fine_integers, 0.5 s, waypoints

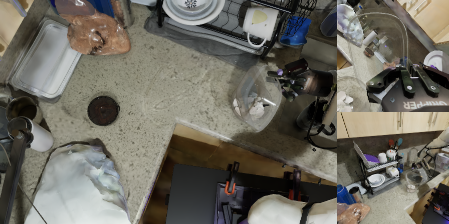R 441 37 254, 0 100 10, 67 -7 74, 13. Camera 50 290 1211, 26 3 -97, 11 -99 0
44082,3664,25379,-6452,-16972,-18698,1340

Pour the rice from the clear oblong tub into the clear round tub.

43544,3580,24750,-6551,-16979,-18391,0
